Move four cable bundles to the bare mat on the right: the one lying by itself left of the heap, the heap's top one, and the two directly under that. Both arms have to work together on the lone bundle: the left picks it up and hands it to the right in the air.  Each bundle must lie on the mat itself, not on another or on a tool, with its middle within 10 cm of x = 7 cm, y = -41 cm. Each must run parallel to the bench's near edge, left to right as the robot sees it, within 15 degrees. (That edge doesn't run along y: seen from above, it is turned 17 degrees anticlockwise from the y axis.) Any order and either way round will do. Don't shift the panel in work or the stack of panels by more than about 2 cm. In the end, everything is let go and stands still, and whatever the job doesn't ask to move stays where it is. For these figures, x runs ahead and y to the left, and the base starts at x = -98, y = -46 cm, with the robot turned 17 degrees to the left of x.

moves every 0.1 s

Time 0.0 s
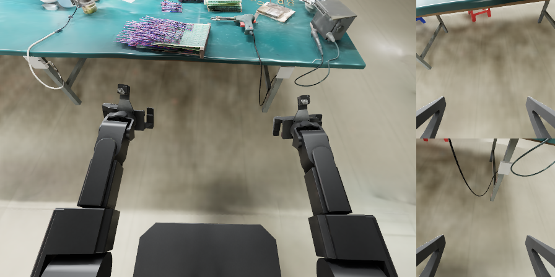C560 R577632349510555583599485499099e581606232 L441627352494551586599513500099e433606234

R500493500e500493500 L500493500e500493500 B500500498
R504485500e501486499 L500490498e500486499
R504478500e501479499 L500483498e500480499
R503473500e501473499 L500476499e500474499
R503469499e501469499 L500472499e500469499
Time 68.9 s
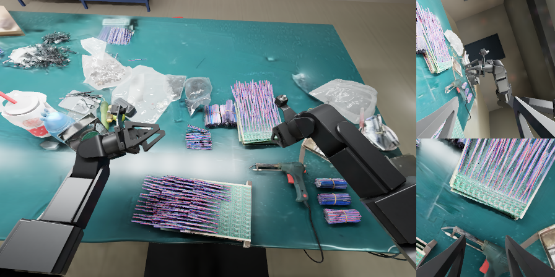C561 R557630327485595528588499548048e608585248 L467605316594489532500406465067e410599226

R444492533502521502500
R444497530501520502500
R451502527499518501500e447509535
R454503526498517501500e450502536
R462503526499514498500
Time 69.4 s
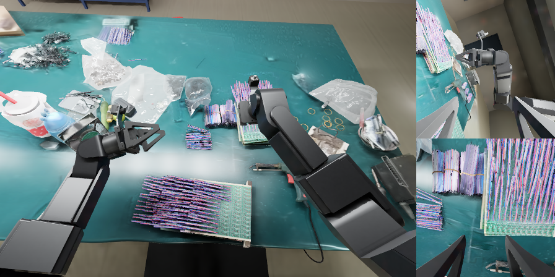C561 R531627343496593536600501510048e579594264 L467605316594489532500406465067e410599226

R462505524499512499500
R471512520498510499500
R479516520498509499500
R491519518498506498500
R495519515498503498500
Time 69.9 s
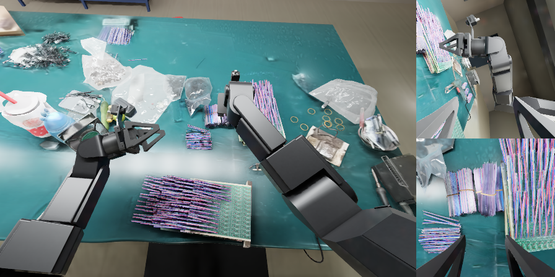C561 R518632352501594535600501496048e562593273 L467605316594489532500406465067e410599226

R501516511
R501513509e498492511
R500506506e501492509
R503500506
R504500503
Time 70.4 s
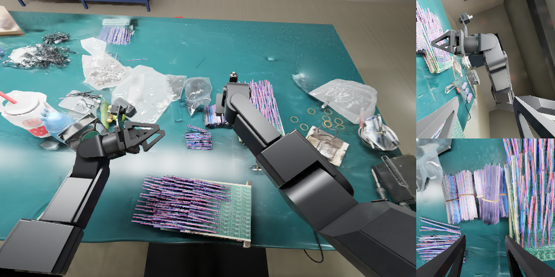C561 R517636355500594534600502494048e560591276 L467605316594489532500406465067e410599226

R504501503
R504500503
R504500502
R503499502
R501499502
R502499501
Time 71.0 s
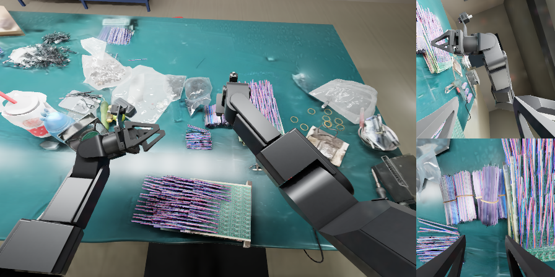C561 R518636355501594534600501494048e560590276 L467605316594489532500406465067e410599226

hold
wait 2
R502509505
R504517511
R505526512
R502527513498502501500
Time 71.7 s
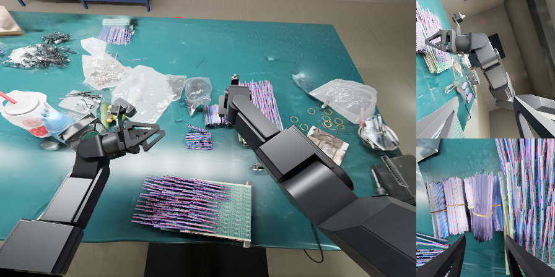C561 R521643360503593536600499495048e559589279 L467605316594489532500406465067e410599226

R497523510498502501500
R496520508
R496516506
R498514504
R496507501
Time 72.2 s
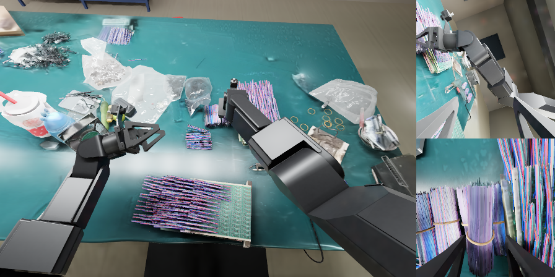C561 R522651364504594535600498493048e554586283 L467605316594489532500406465067e410599226

R495503499
R494500499499500502492
R494500499499500502492
R494499499500500502495
R495499499
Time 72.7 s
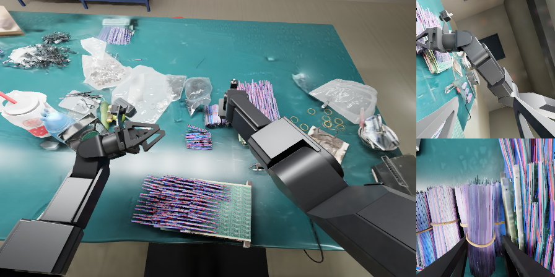C561 R522652364504594534600499493041e554585283 L467605316594489532500406465067e410599226

R495498499
R495499499
R496499499500500500469
R498499500500500500469
R499499500500500500479
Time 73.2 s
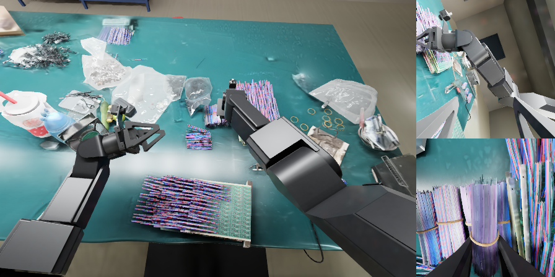C561 R520652364503594534600500493028e553585283 L467605316594489532500406465067e410599226

R501499500500500500482
R501499500500500500483
R501499500500500500484
R502499500500500500484
hold
R502499501
R503500500
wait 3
R499489500
R500480499
R501462501
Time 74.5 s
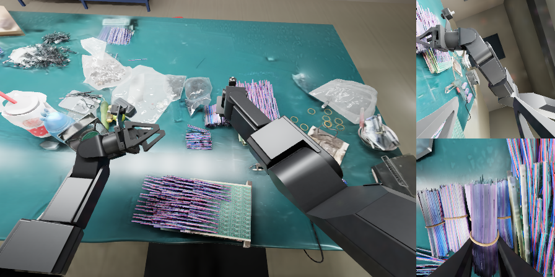C561 R519649363501595532600501493026e554586283 L467605316594489532500406465067e410599226

R505452501503498499490
R515445495504489500490
R523441488505482500490
R545455479506478500490
R555470472505475500490
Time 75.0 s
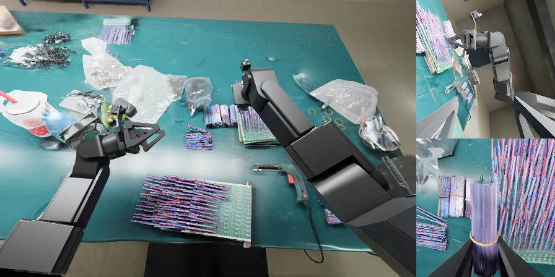C561 R531626356492594533598501519026e578585276 L467605316594489532500406465067e410599226

R562487467503476499490
R560495467502476499490
R558495470502476499490e568470471
R558495472502476499490e563463474
R562498470502475496490
